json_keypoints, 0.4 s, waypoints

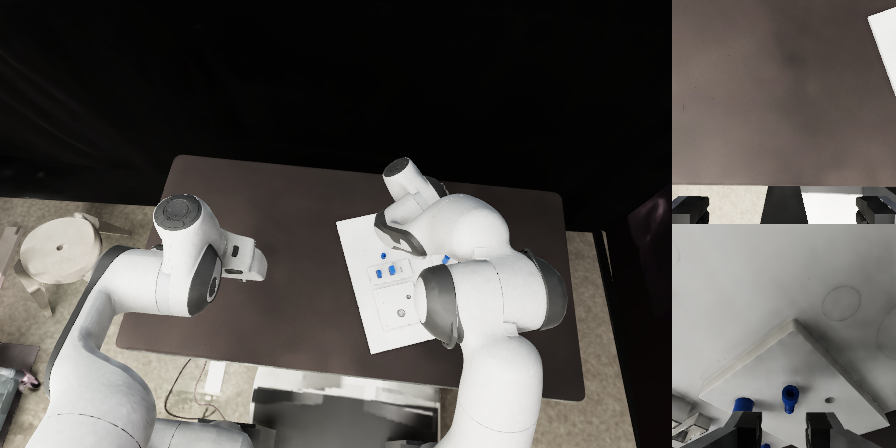R 575 -243 64, -22 -53 -82, 92 -38 0, 23. L 332 253 310, 1 0 -100, -1 -100 0, 78. Camera 40 1 1189, 44 3 -90, 10 -100 1
{"right": {"points": [601.5, -179.8, 161.9, 554.7, -234.8, 63.7, 594.8, -251.4, 63.5]}, "left": {"points": [329.9, 253.7, 430.0, 331.2, 204.4, 310.2, 331.8, 302.3, 309.9]}}

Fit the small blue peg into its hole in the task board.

{"right": {"points": [598.3, -190.3, 145.6, 551.2, -244.7, 47.0, 592.1, -262.3, 47.3]}, "left": {"points": [329.9, 253.7, 430.0, 331.2, 204.3, 310.2, 331.8, 302.3, 309.9]}}
